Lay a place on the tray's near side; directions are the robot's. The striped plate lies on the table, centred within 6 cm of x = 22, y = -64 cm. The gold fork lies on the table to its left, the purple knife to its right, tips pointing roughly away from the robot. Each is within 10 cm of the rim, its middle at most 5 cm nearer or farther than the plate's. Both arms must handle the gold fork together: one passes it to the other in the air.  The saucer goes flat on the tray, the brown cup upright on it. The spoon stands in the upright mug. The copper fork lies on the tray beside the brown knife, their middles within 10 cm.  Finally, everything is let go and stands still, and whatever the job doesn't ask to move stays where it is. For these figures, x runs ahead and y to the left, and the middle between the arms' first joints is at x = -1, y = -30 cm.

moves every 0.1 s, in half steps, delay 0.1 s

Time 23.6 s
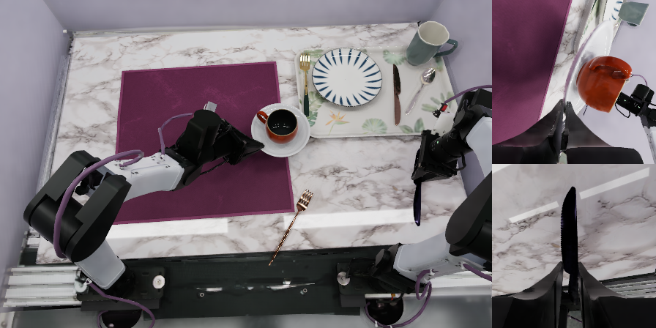C569 R611700316501599515597503476019 L509689333567553552541415533005

R571566537518448491490
R531578518510472498490
R504578502503486504490
R493556492499494506490
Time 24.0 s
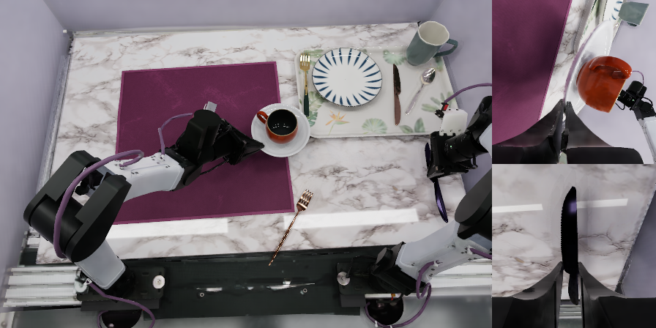C569 R621707319500598520600501499019 L509689333567553552541415533005

R495536497502496505490
R499522502505496504490
R499520502505496504490
R496520500
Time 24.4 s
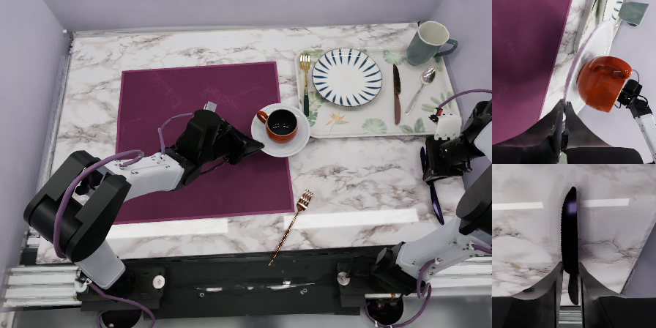C569 R621711319499598520600501500019 L509689333567553552541415533005

R496520498
R495518496
R497512496
R498506499
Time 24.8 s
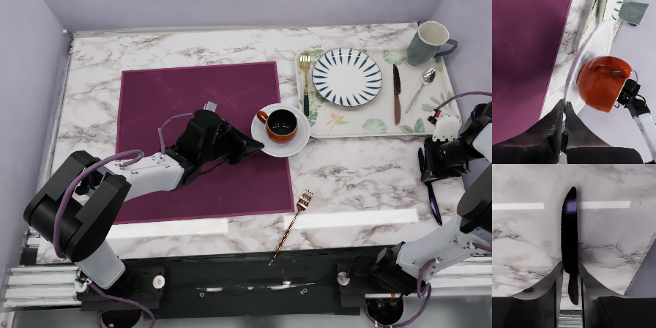C569 R620713319497598520600503502019 L509689333567553552541415533005

hold
hold
R501500503501500498526
R501500503501500498526
R499500502500500500524
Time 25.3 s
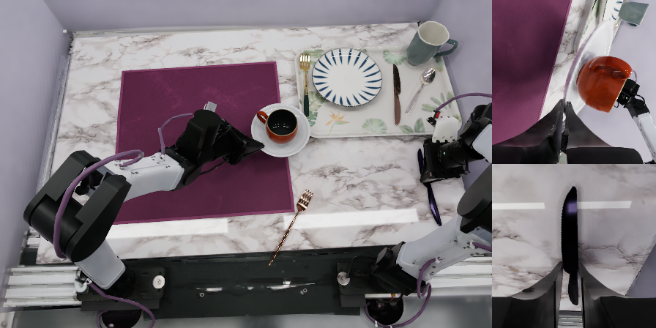C569 R620713319496598521600503502031 L509689333567553552541415533005

hold
R490474484492502503500
R483448472486504506500
R495406497494514499500
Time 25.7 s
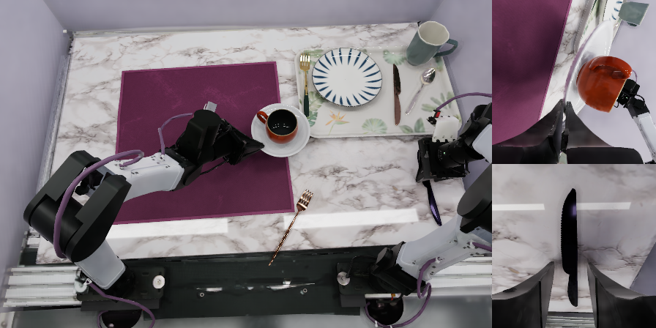C569 R620713318496598520600504502044 L509689333567553552541415533005

R515364534506526487500
R534374612531546468500
R537406665545564458500
R522452687552570463494
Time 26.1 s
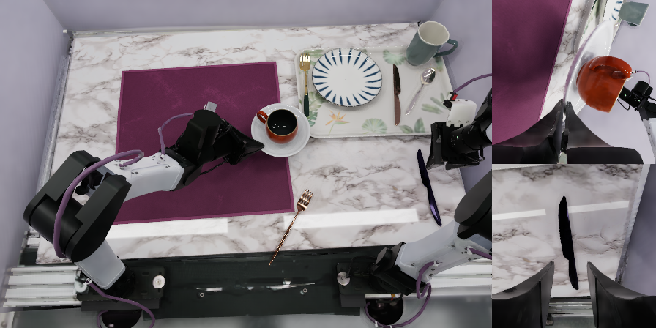C569 R622699327503597526600499491044 L509689333567553552541415533005

R521474699558574468494
R528482694563572475493
R531476691570570479500
R530468671568560484500
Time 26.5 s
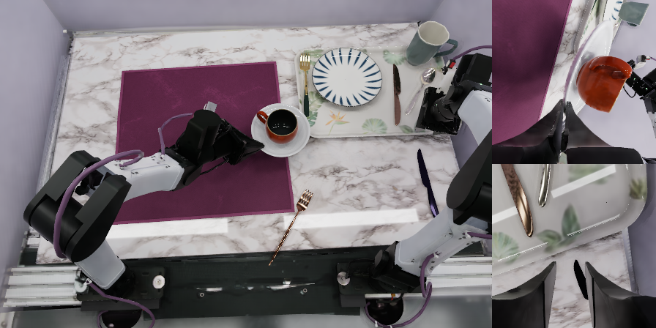C569 R621700352523588541593492465037 L509689333567553552541415533005

R526462655564552487500
R521464621551538491500
R517470593537528492500
R514470562526520493500
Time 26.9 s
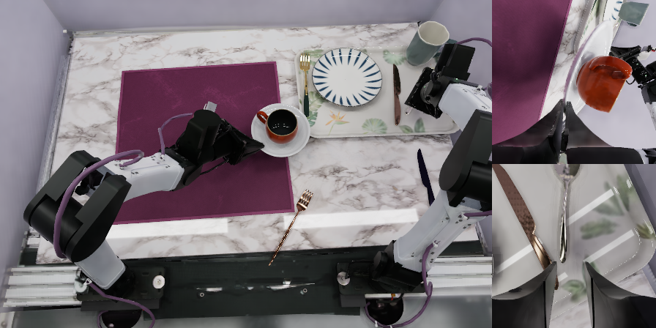C569 R622702370534577553585499447036 L509689333567553552541415533005

R516466545520516492500
R516462535518512491500
R515460532516510490500
R515462529515510492500
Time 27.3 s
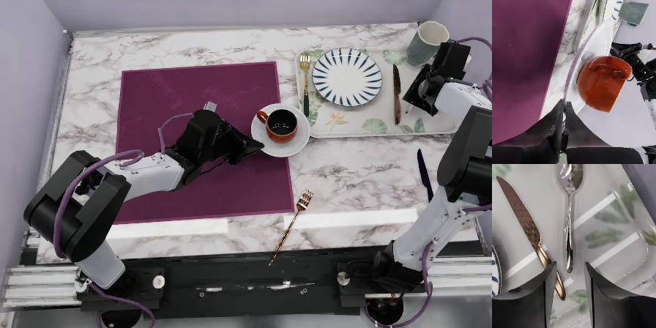C569 R622703373536575555583501444036 L509689333567553552541415533005

R514464527513510491500
R511468523512508493500
R507476517510506494500
R503486508504502497500
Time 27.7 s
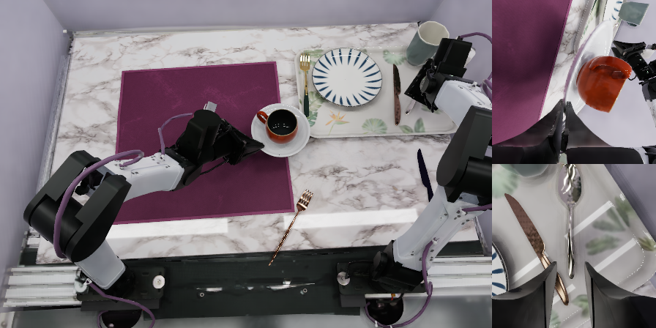C569 R624699376540571558581502442036 L509689333567553552541415533005

R502492501
R500496500
hold
R498502495
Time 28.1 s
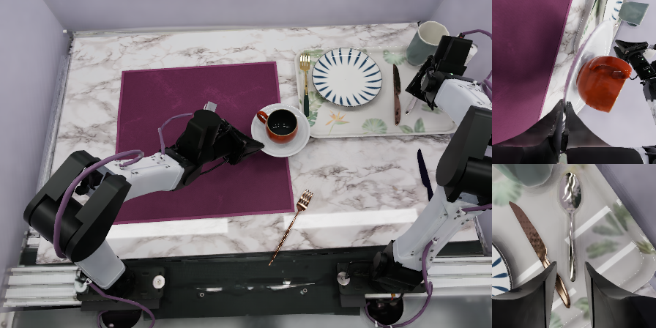C569 R624698377541570558581502441036 L509689333567553552541415533005

R498502495
R498502495
R498502495
R500502496
R500502496
R499502497
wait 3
